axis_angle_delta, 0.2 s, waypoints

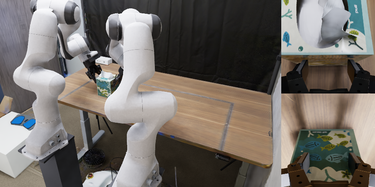R 527 188 94, -1 51 -86, -100 0 1, 56. L 526 328 98, 2 -50 -86, -100 -1 -2, 55. Camera -606 -544 764, 79 38 -48, 44 -90 0

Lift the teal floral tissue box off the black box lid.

right position: 0.0 -2.0 1.5; rotation: 0.63 -0.74 -0.25 1.4; gripper: 5.6
left position: 0.3 1.6 1.8; rotation: -0.84 0.47 -0.28 1.9; gripper: 5.6
